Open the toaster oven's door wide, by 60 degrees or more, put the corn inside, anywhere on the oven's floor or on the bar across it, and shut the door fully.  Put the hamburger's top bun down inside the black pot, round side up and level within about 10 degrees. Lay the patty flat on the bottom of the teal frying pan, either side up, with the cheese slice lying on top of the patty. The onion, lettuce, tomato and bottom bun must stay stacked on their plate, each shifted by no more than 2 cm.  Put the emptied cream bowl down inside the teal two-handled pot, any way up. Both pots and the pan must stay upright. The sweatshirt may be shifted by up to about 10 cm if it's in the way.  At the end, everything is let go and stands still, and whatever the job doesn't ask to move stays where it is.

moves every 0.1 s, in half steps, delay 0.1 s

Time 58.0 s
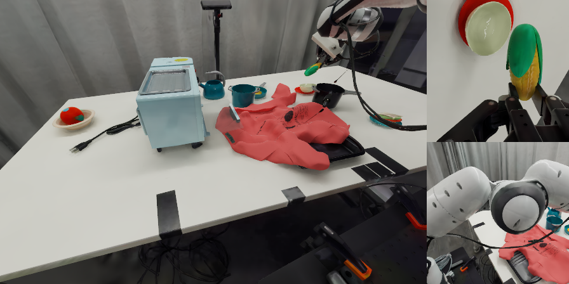C539 R632564481503585553452454575024e608490332

R492344452494500501490
R494392458494500500490
R497438462
R499480469
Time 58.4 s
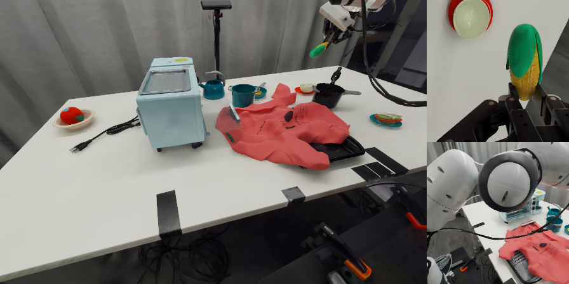C539 R631543478502585553453454575024e607479328

R500502475
R500504482
R500498484
R499490488
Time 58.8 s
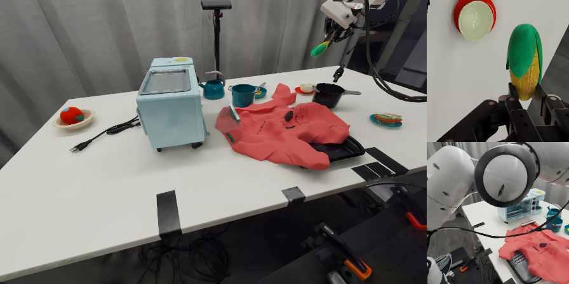C539 R631543476502586551453456576024e607476327

R500488490
R499490494
R499496496
hold
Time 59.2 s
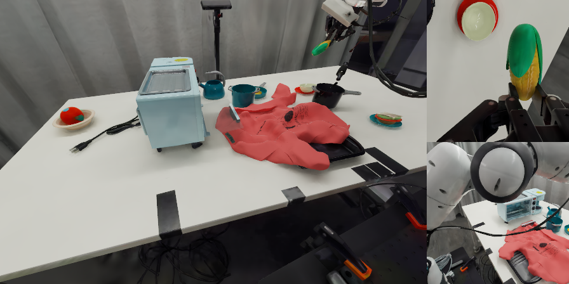C539 R631541475503586551453456576024e606474326

R499504504
R500504506
R500502508
R500500508
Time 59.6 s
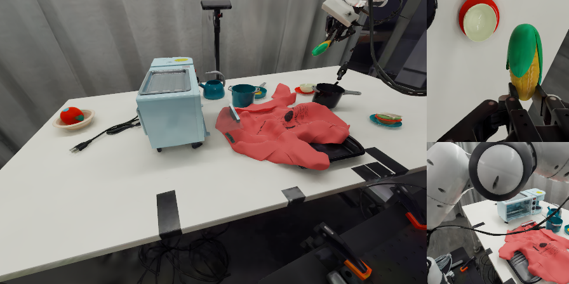C539 R631541474503586550453457577024e606473326

R501500506
R501502506
R501502506
R500502506
R491506504500498502490e501506504
R467518498497490503490e497506503
R428536491491478506490e488506503
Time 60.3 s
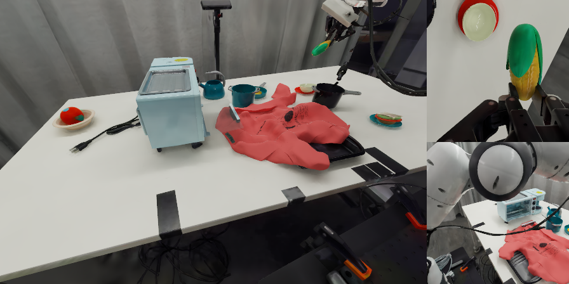C539 R631542474502586551452456576024e606473326

R379556479486464510490e480504503
R331574460479450515490e472502503
R290584441477438522490e465500500
R258584420476426527490e460496498
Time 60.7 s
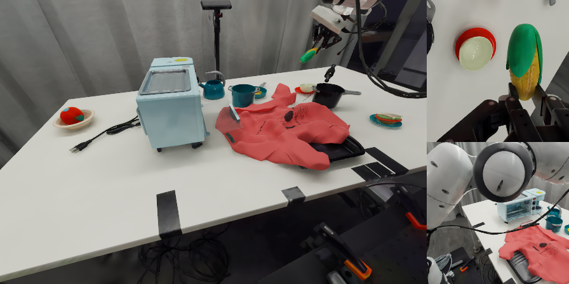C539 R614550472492589545442459570024e603475326

R234580399477418531490e458494496
R309550420483438525490e470494495
R302542407486434528490e469492493
R282536385488426534490e469492493
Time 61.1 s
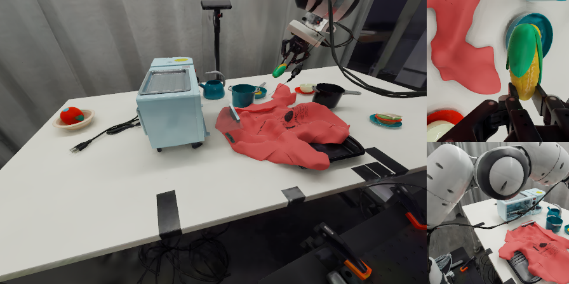C539 R578562461468591528425458551024e596475326

R242532356490414544490e463490491
R305518388494436534490e471490491
R304506376497436536490e468490489
R303492362498432542490e470488489
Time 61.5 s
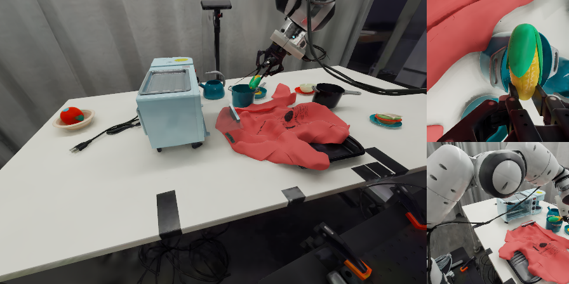C539 R544569444448585508419447526024e591475326

R285480339500426549490e468488487
R290470334503428553490e466488486
R312464343504436550490e468486485
R348458361503446547490e474486486
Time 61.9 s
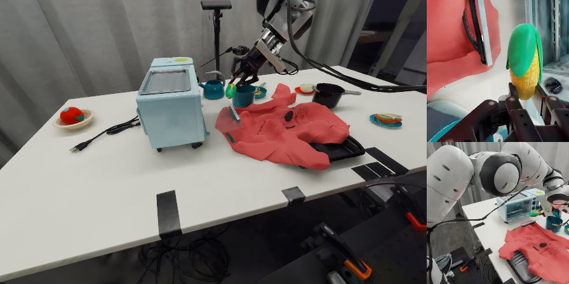C539 R512569423432572486428431499024e585475325

R390456389504458540490e484486487
R432458424503472530490e494486491
R469464456501484522490e502486493
R490468476502492516490
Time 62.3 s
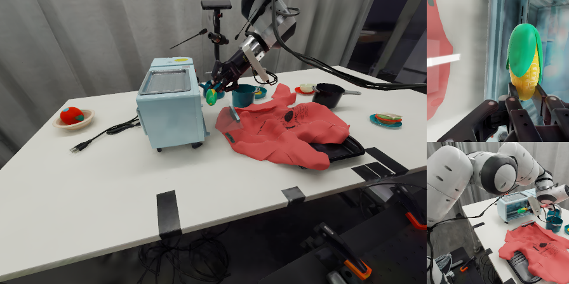C539 R494567407426561473441421484024e581475324

R499472486501494512490
R501472487499496511490
R501472489499496511490
R501472489498498509490
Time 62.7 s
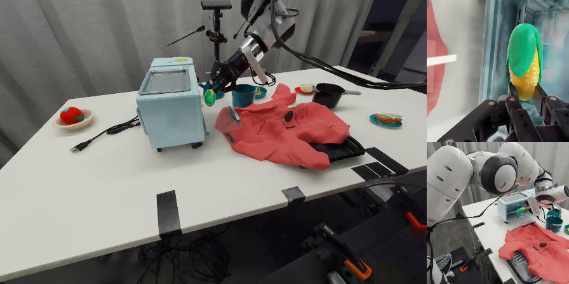C539 R493567406425560472443420482024e581475323

R504476493500498506490
R505484495
R503492495
R501498498
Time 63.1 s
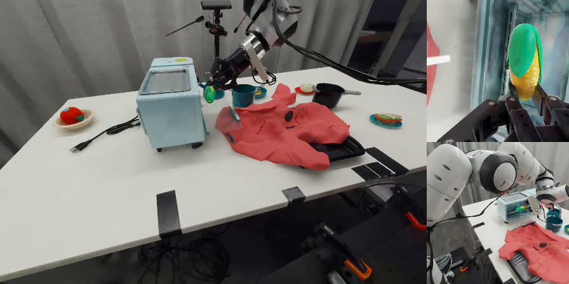C539 R494563405423557471446418482024e582474323

hold
R500504500
R500504500
hold
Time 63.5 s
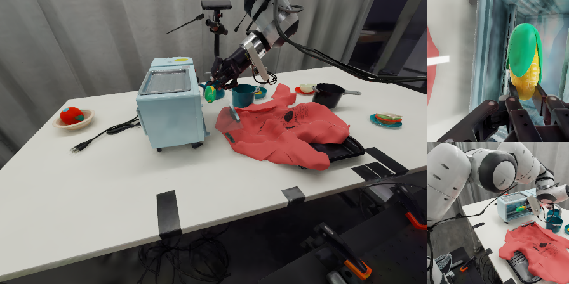C539 R494563405423557470446418482024e582473323

hold
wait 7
R481522497
R462546489
R462548489
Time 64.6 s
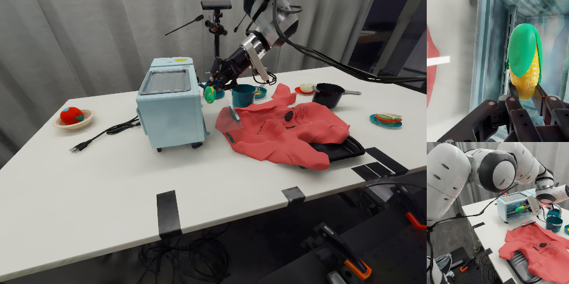C539 R493563404423557470446418482024e581473323

R452566489
R446576491
R451568496
R445564495
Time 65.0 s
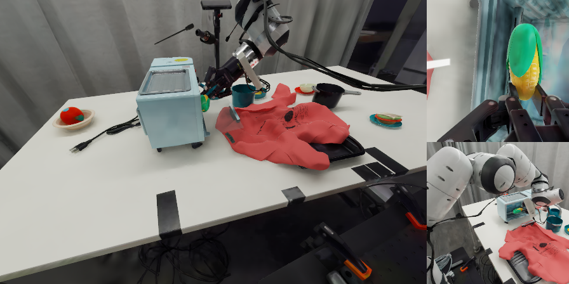C539 R487571400424557469445418482024e578476323

R439560497
R440550500
R443542504
R455532509503504503490
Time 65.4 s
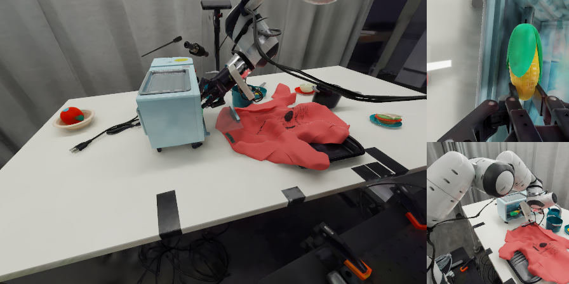C539 R480578396425558469445419482024e575479323

R466528513
R474528513
R479530514
R481528513
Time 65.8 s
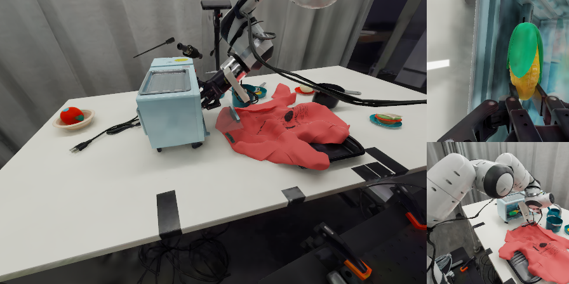C539 R477579396424557469446418482024e573481323

R483528515
R483528515
R485528514
R485528514
R487528514
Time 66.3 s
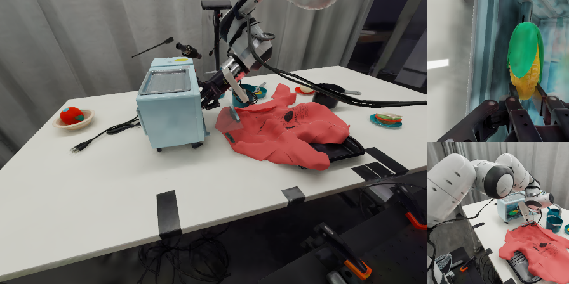C539 R476579396424557470446418482024e573482324

R494524510500502500515
R499520504500500500515
R504514501500500500515
R504504501500500500508
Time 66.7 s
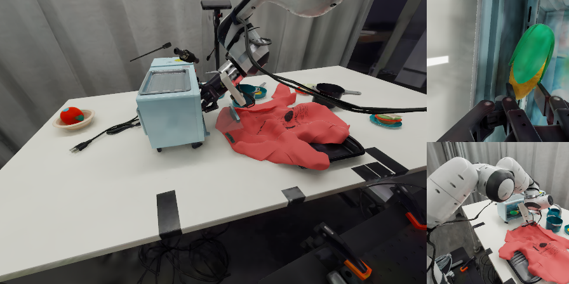C539 R474582398423557471446418482034e572484325

R500500500
hold
hold
hold
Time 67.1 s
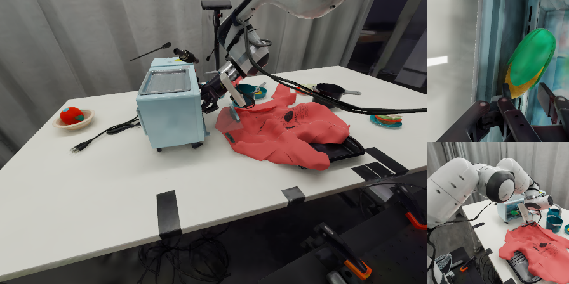C539 R474582398423556471446417483038e572485325

R509496504
R518494506
R530486511
R543478516
R565460523
R585442526
R601418526
R611394522496494501500
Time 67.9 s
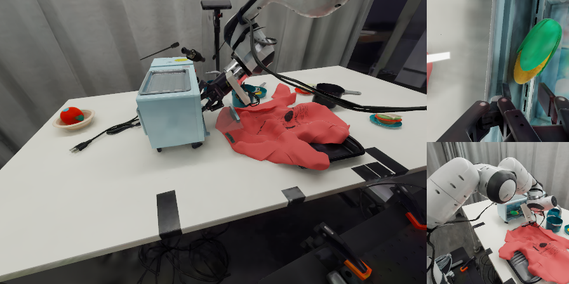C539 R481582403422557474445418483038e575484326

R604370513496494501500
R594356505496494501500
R565386490496494499500
R543420475495494497500
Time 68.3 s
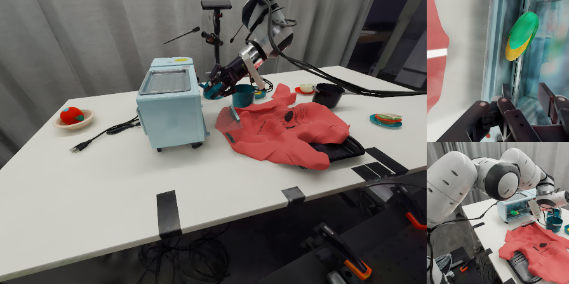C539 R493568410421556474447417482038e581479326

R524452465493496496500
R518472463493496496500
R516474465491496496500
R517472469493496496500
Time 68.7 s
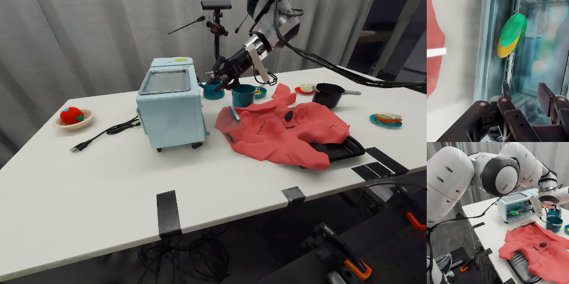C539 R495564410421556474448417481038e583475324

R517470475495496495500
R515472484
R510482491
R503492495
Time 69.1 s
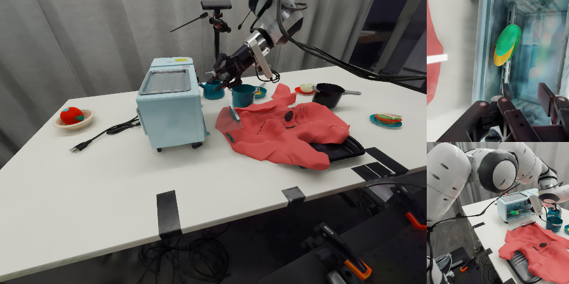C539 R497561407423556471446417483038e583473323

hold
R496508501
R497508503
R495506505
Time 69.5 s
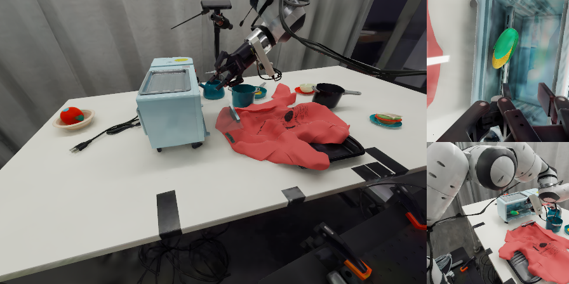C539 R498560405423557471446418483038e584471322

R496504507
R496504507
R496504507
R496504509
R498504509
R498502509
R498502509
R498500507
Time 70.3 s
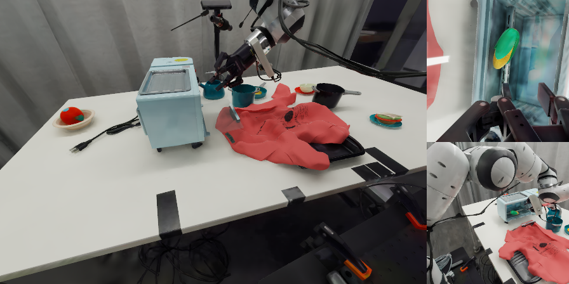C539 R498560406423557471446418483038e584471322

R499500504
hold
hold
hold
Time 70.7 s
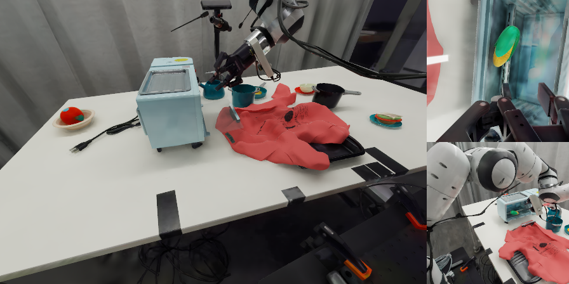C539 R497560407423557471446418483038e583472323

hold
R522508480501504498462
R544518462503508495462
R549518457502510493465
R562516443502512493475
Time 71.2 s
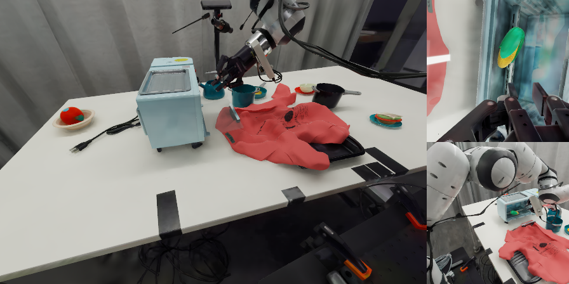C539 R500563406424558472445419483021e584471322

R570508433504514493484
R578508425504518493493
R566502432503516495500
R567502428503516495500
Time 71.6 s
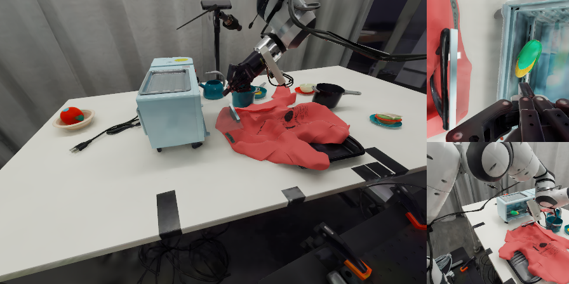C539 R508567400425562476440422484000e586464318

R570506425504516493500
R577512421504518493500
R563506431504516493500
R565510430505516495500
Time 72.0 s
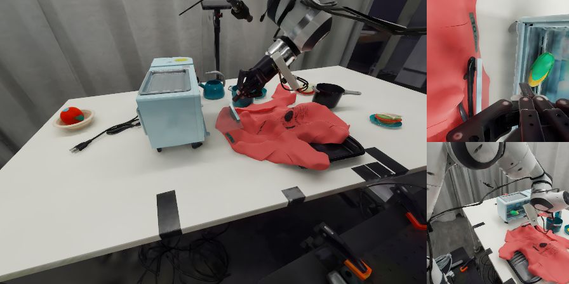C539 R517570393427566481436424486000e588456312

R567516430504516493500
R568524427504516493500
R560544436505514495500
R546560445503512497500
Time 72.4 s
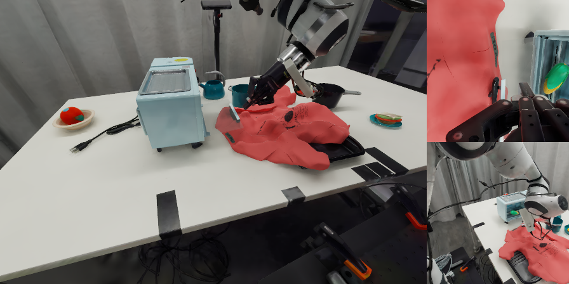C539 R526575386429569486432427489000e589452307

R531550459503510497500
R517562471502506500500
R506574482
R501562489
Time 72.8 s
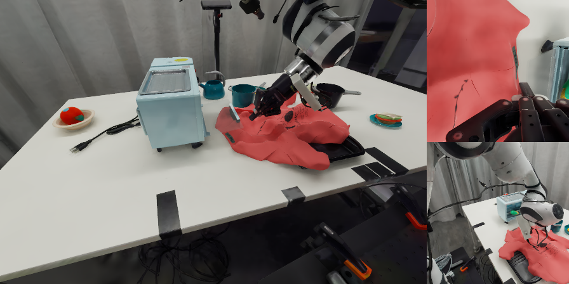C539 R530583381430570488431429490000e590452308

R483554490
R464540495
R443524496502506501500
R433516496502506501500
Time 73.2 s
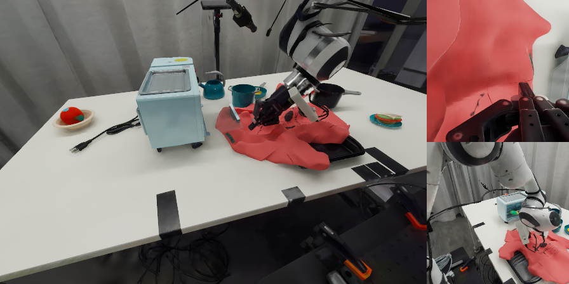C539 R529591379430570488431429490000e589455311

R439496495503504503500
R451478496501504506500
R467454498499506513500
R473432499496508517500
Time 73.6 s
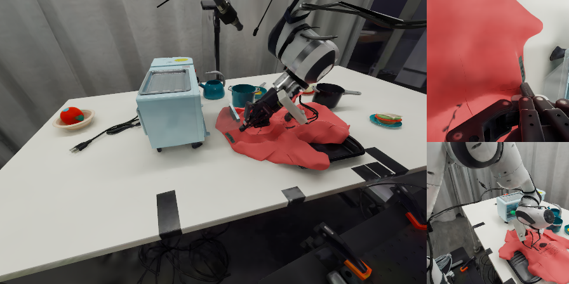C539 R521592378429570488431428489000e586456311

R459398494497506528500
R444370489494506534500
R426356483495504538500
R414356478495504538500
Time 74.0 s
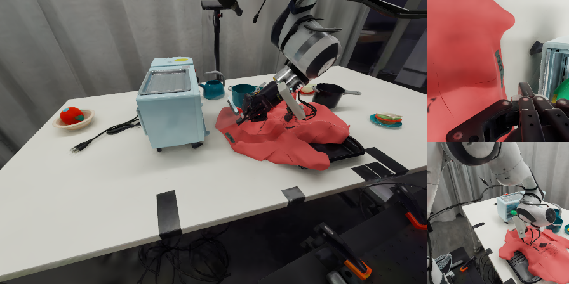C539 R517583379423563488438422491000e587454310

R404372472495502530500
R398388470495502520500
R395410468495504512500
R393426469494504508500
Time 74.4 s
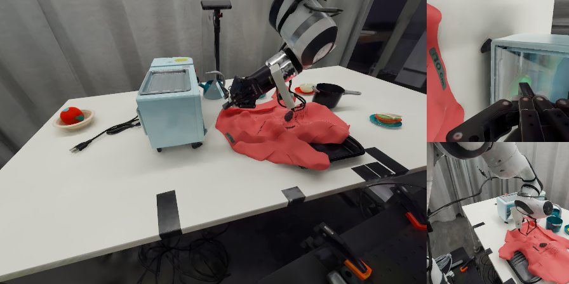C539 R504567378416553488448415491000e588450305

R418450475495504505500
R436468481497506503500
R450480488496508501500
R461486493496508501500
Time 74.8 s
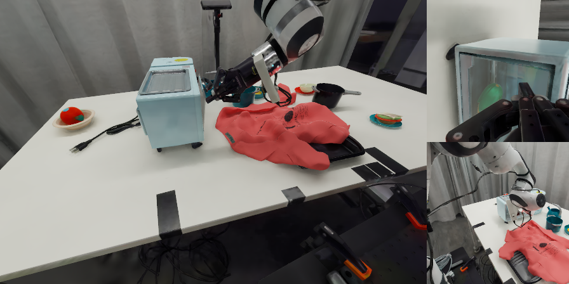C539 R492560375415550486451414490000e585449303

R468488494496508501500
R474492496496508501500
R479494497496508499500
R481494497496506501500
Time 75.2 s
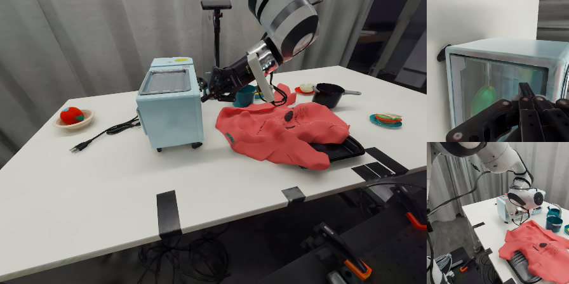C539 R489559374415550487451414491000e584449303

R481494497496506501500
R482494494496506501500
R482494494496506501500
R482494494496506501500
R482494494496506501500
R503476497498506500500
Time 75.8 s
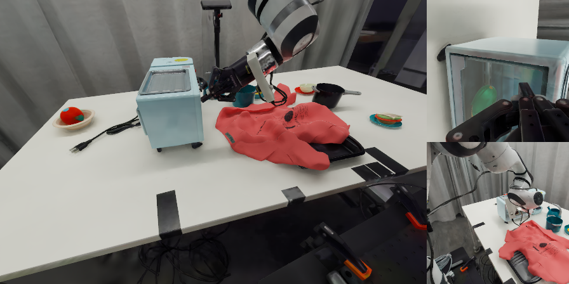C539 R489560375415551487450414492000e584449302

R529460499
R548424501498504500540
R568394502498502500540
R583372496498500500537
